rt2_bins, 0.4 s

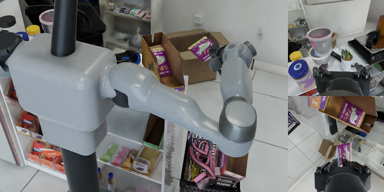R 513 -348 263, 73 43 -53, 13 67 73, 16. L 302 441 241, 76 -33 -57, -41 -91 -2, 89. Camera -754 -606 1094, 70 31 -64, 41 -91 0

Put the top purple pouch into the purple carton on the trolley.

0 123 77 73 89 129 145 252 128 128 128 128 128 128 0
